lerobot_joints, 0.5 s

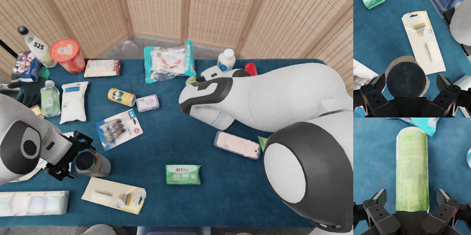R joints 3 27 15 -132 35 179 -99, 569 -100 36, 31 21 -93, 56 -83 -1, 85. L joints 3 -29 19 -168 -3 126 94, 257 299 147, -16 -27 -95, -88 47 2, 85. Camera 146 -6 839, 38 2 -92, 5 -100 0
{"right_j1.pos": 2.5, "right_j2.pos": 27.3, "right_j3.pos": 15.2, "right_j4.pos": -132.3, "right_j5.pos": 34.5, "right_j6.pos": 179.3, "right_j7.pos": -98.8, "right_grip.pos": 100, "left_j1.pos": 2.6, "left_j2.pos": -29.3, "left_j3.pos": 19.4, "left_j4.pos": -167.9, "left_j5.pos": -3.5, "left_j6.pos": 125.7, "left_j7.pos": 93.6, "left_grip.pos": 100}

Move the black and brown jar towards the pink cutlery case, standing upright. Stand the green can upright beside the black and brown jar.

{"right_j1.pos": 2.5, "right_j2.pos": 28.5, "right_j3.pos": 15.2, "right_j4.pos": -131.2, "right_j5.pos": 34.3, "right_j6.pos": 179.6, "right_j7.pos": -99.2, "right_grip.pos": 100, "left_j1.pos": 0.7, "left_j2.pos": -27.2, "left_j3.pos": 21.1, "left_j4.pos": -167.3, "left_j5.pos": -5.3, "left_j6.pos": 126.9, "left_j7.pos": 94.5, "left_grip.pos": 100}
